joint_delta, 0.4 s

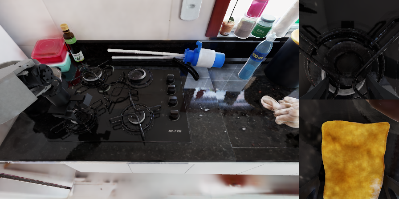R joints 42 -98 -11 73 -17 24 65, 439 -709 -5, -2 20 -98, 100 7 -1, 89. L joints 37 76 -47 -114 -2 26 82, 458 351 57, -3 -15 -99, -99 11 1, 51. Torso joints -310. Base. Head 0 54. Camera 160 59 566, 59 0 -81, 0 -100 0

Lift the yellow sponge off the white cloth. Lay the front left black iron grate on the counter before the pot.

R499500497500500500500497 L500500500501500499500498 B500500500
